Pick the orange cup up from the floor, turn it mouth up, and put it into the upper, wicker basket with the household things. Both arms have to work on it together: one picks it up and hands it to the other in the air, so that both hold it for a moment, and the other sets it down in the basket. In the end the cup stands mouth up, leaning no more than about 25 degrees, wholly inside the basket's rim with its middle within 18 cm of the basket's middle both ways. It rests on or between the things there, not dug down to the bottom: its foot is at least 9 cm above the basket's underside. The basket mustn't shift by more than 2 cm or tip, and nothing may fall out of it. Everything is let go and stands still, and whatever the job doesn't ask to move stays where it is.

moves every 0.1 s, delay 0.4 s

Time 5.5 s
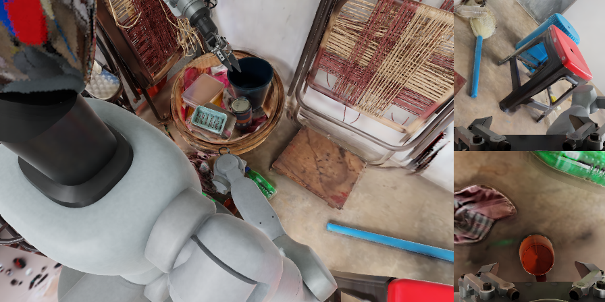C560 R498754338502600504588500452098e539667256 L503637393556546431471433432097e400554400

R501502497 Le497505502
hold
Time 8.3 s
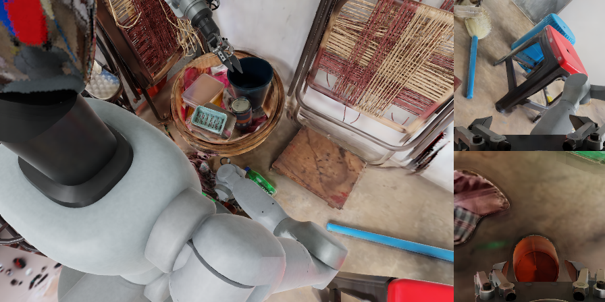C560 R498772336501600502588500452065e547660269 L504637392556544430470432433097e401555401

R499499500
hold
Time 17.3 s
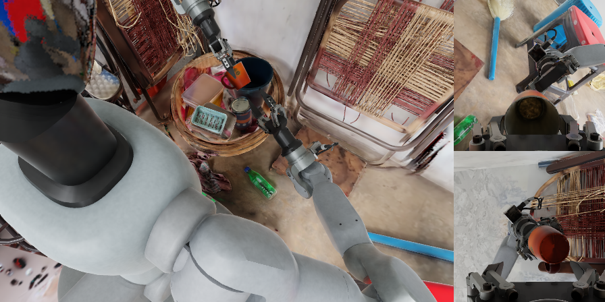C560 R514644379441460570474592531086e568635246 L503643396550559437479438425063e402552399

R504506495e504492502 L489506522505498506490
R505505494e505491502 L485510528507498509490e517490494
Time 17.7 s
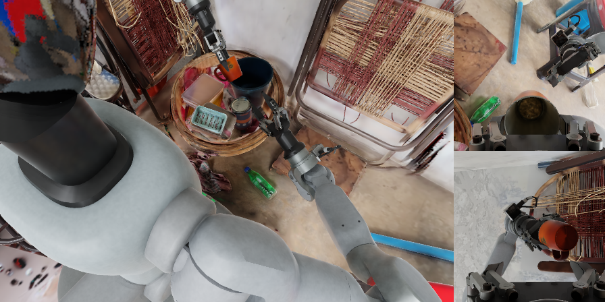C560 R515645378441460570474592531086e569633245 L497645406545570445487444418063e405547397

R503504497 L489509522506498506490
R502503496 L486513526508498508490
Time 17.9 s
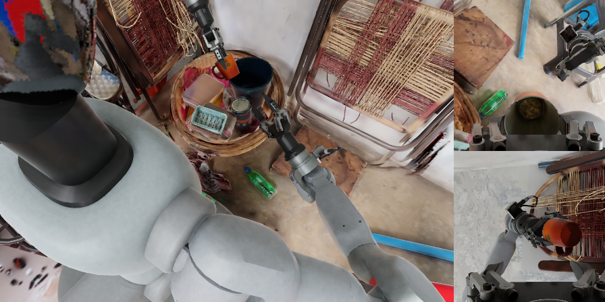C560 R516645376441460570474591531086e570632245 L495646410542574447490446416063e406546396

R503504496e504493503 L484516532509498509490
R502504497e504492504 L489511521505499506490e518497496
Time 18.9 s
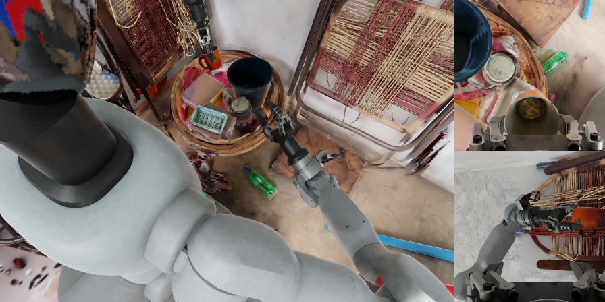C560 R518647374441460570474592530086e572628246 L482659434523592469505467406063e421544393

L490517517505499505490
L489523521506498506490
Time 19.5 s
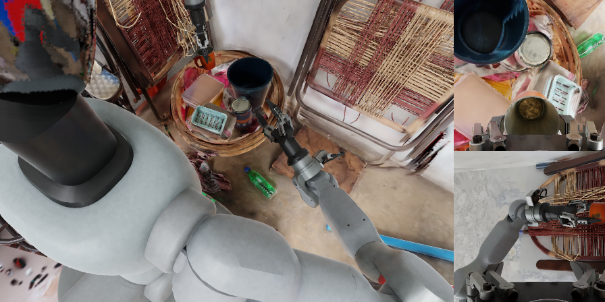C560 R518648374441460570474592530086e572627247 L476670446512597481511480403063e430548394

L492520513504499504490
L494521511503499503490
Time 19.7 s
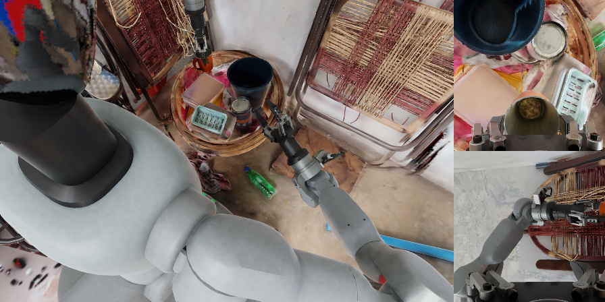C560 R518647374441460571474592530086e573626247 L473676450508599485513484402063e432552395

L495528512504499504490
L492537511504499505490
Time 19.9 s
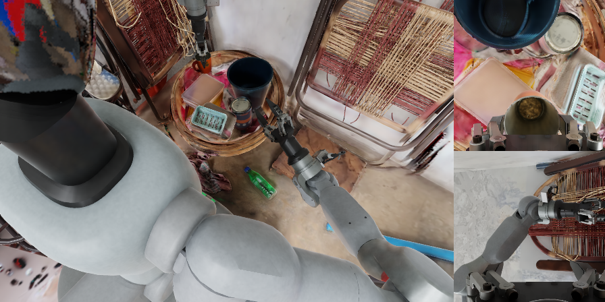C560 R518648374441460571474592530086e573625248 L472682453503599489514489402063e435555396

L496523507502499503490
Re503494505 L498522507502499502490
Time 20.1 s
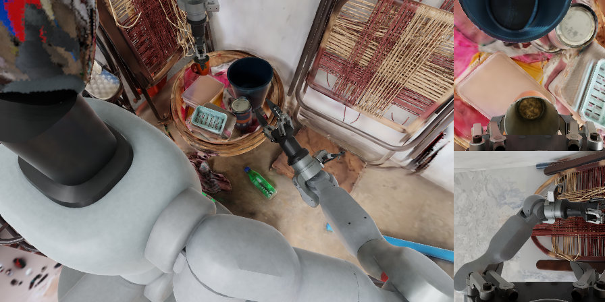C560 R518648374441460571474592530086e573625248 L470686456501600492515492402063e437559397

Re503494506 L499526509503500502490
L497528504
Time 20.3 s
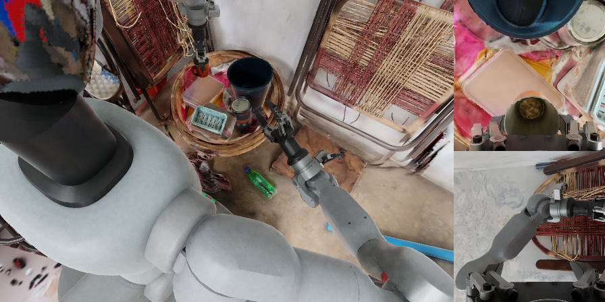C560 R518648374441461570474592530086e573625248 L469692458498600494516495401063e438563398

L498522503501500501490
L500518505502499501490
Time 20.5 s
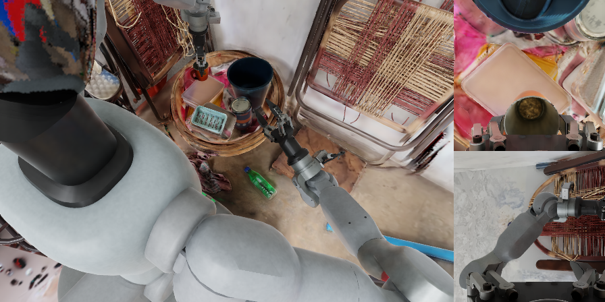C560 R518647374441460571474592530086e574625248 L468697459496600496517496402063e440567399

L499517503
L500511502
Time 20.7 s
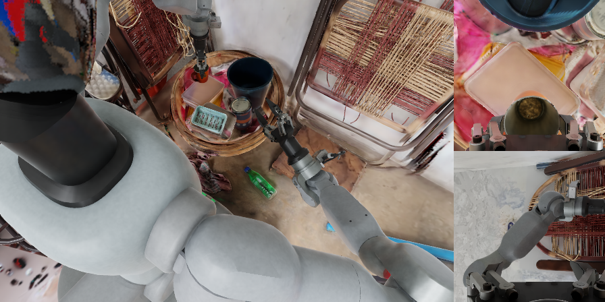C560 R518647374441460570474592530086e574624249 L467703460495600497517498401063e441571399

L500508503
L500508502e506507499
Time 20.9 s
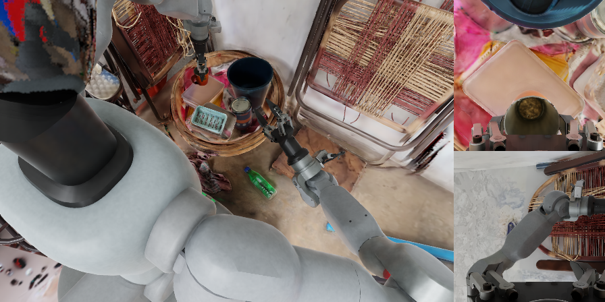C560 R518648374441460570474592530086e574624249 L467707461494600498517499401063e442574400

L499509501e506507498
Re502495505 L498508502
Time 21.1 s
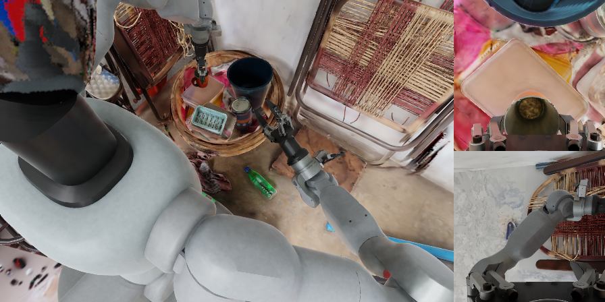C560 R518648374441461570474592530086e574624249 L467710461493600498517499402063e442577400

Re502495505 L498506502
L499506501
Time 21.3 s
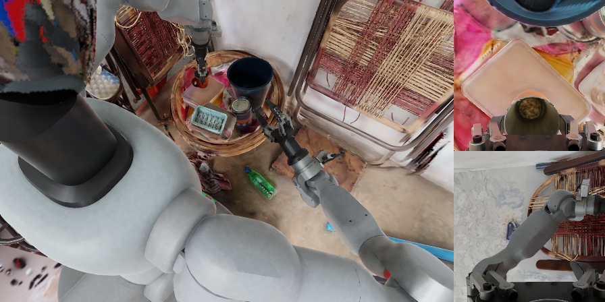C560 R518648374441460571474592530086e574624249 L467711462494600498518499402063e442578400

L500506501501500501490
L500505501
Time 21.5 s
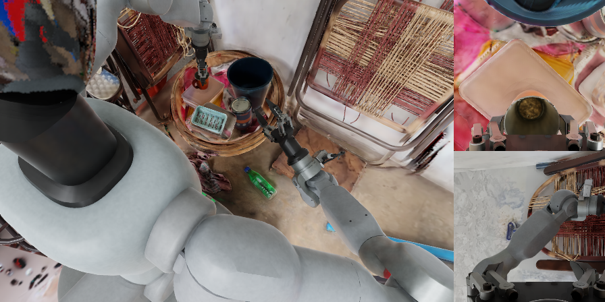C560 R518647374441460571474592530086e574623250 L467713461494600498517499402063e444580400

L500502500
hold
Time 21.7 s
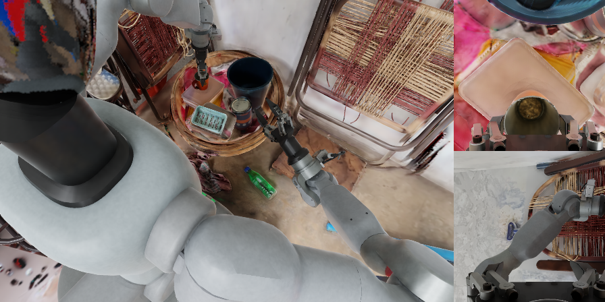C560 R518647374441460570474592530086e575622250 L467714462494600498517499402063e444581400

hold
hold
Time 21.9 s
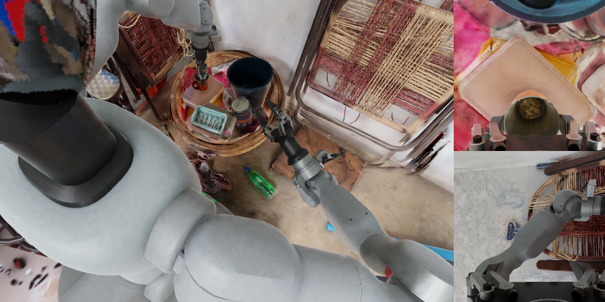C560 R518647374441460570474592530086e575622250 L467715462493600499517500402063e444581400

hold
L500503501
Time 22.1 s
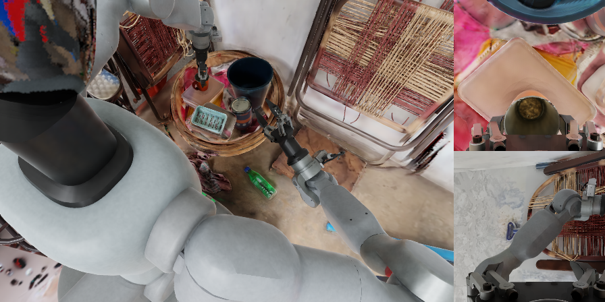C560 R518648374441461570474592530086e575622250 L467715462493600499517500402063e444582400

L500506501
L499507500
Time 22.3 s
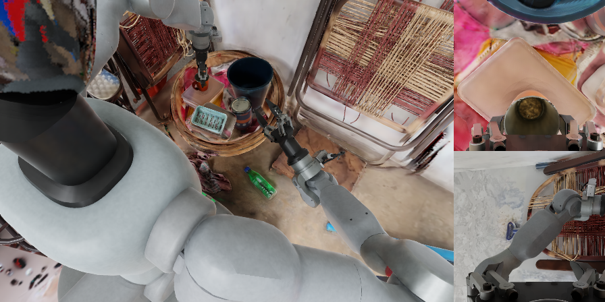C560 R518648374441461570474592530086e575622251 L467715462493600499517500402063e444582400

L499507500
L500507501
L500508501
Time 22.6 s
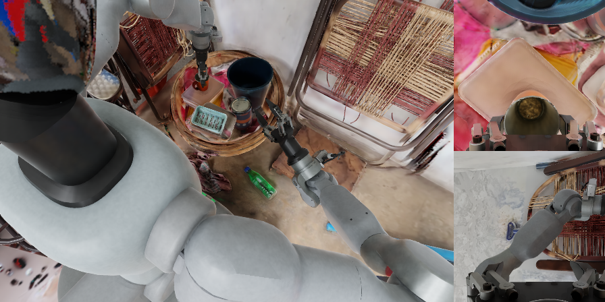C560 R518648374441460570474592530086e575622251 L467716462493600499517500402063e444582400

L500507501
L500500500
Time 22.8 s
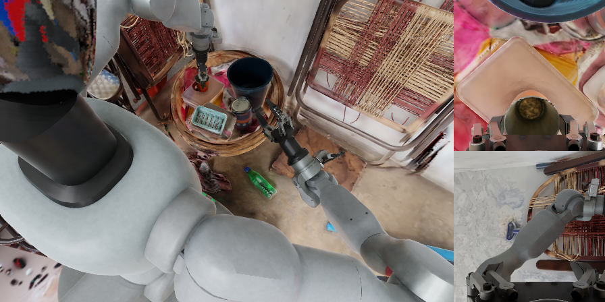C560 R518648374441460570474592530086e575622251 L467717462493600499517500402063e444584400

L500500500
hold
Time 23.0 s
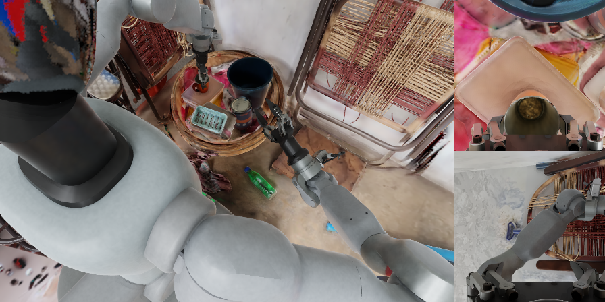C560 R518648374441460570474592530086e575622251 L467718462493600499517500402063e445585400

hold
hold
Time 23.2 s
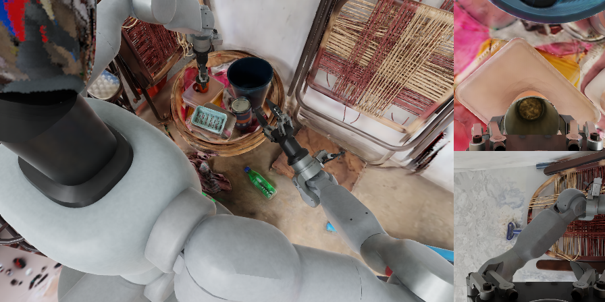C560 R518648374441460570474592530086e575622251 L467719462493600499518500402063e445585400

hold
L500501500500500500525
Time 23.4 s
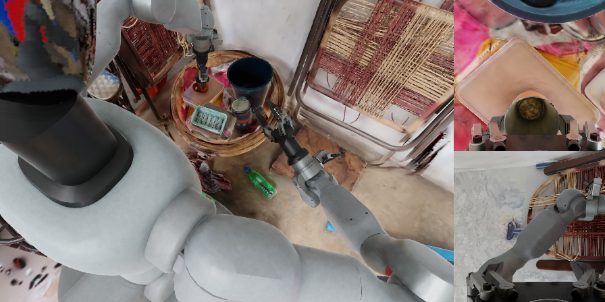C560 R518648374441460570474592530086e575622251 L467719462493600499518500402063e445585400

L500501500500500500525
L500501500500500500522
L500500500500500500507
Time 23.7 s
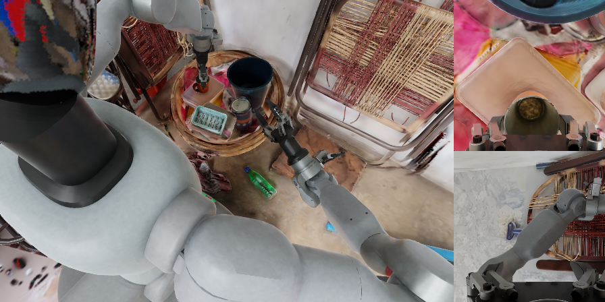C560 R518648374441460570474592530086e575622251 L467719462493600499518501402063e445585400

hold
hold
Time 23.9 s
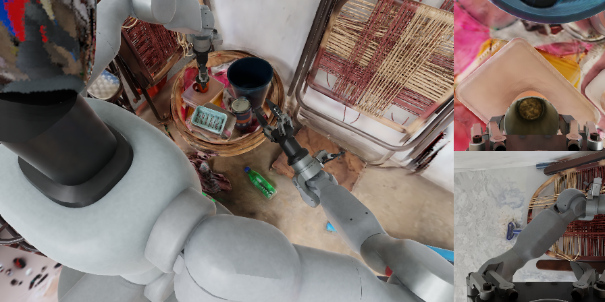C560 R518648374441460570474592530086e575622251 L467719462493600499518500402072e445585400

hold
L500485500
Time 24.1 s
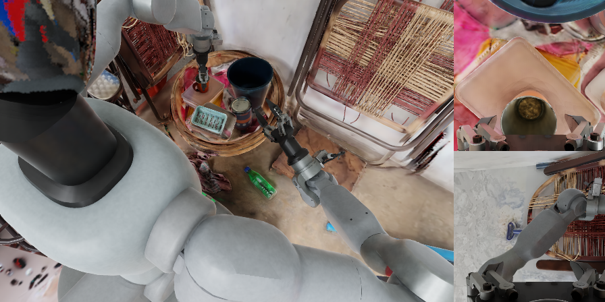C560 R518648374441460570474592530086e575622251 L467719462493600499518500402086e445585400

L500470500
L500453502
L499449500
L499460499
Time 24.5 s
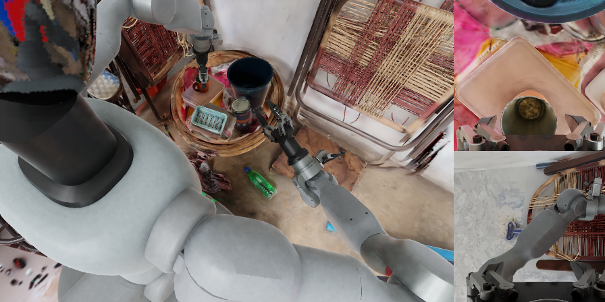C560 R518648374441460570474592530086e575622251 L467718462493600499518500402087e444584400

L499473499
L497489497
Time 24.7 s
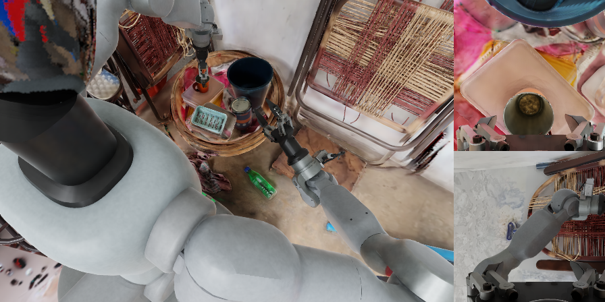C560 R518648374441460570474592530086e575622251 L468711462493600499518500402087e444579399

L498496500
hold
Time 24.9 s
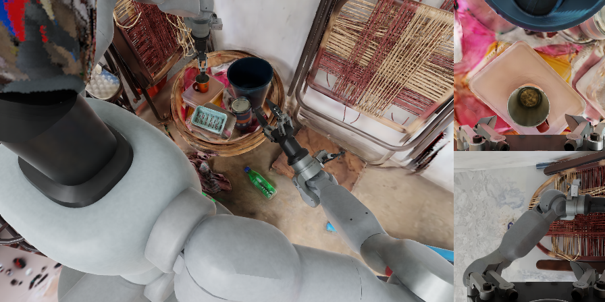C560 R518648374441460570474592530086e575622251 L468701462493600499518501402087e443571398

hold
hold
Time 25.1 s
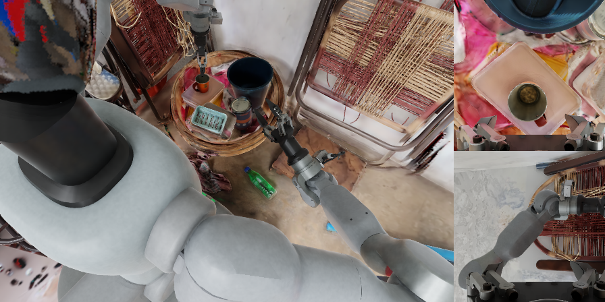C560 R518648374441460570474592530086e575622251 L468697462493600499518500402087e443568397

hold
hold
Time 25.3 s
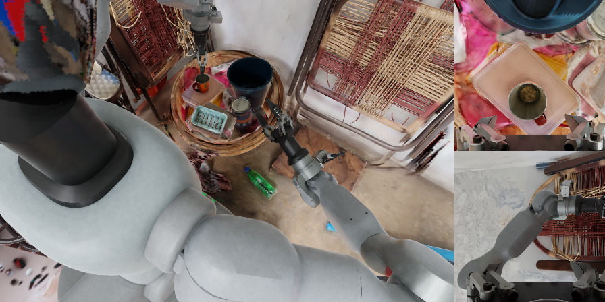C560 R518648374441460570474592530086e575622251 L468696462493600499518500402087e443567397

hold
hold
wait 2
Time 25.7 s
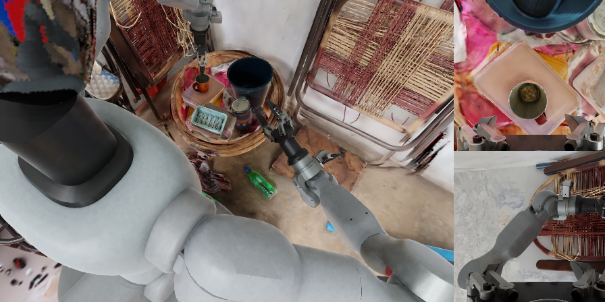C560 R518648374441460570474592530086e575622251 L467696462493600499518500402087e443567397

hold
hold
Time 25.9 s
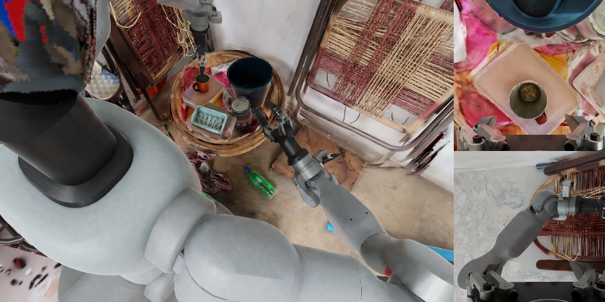C560 R518648374441460570474592530086e575622251 L467696462493600499518500402087e443567397

hold
hold
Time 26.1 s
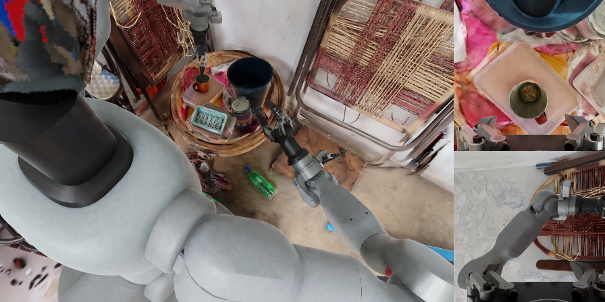C560 R518648374441460570474592530086e575622251 L467696462493600499518500402087e443567397

done
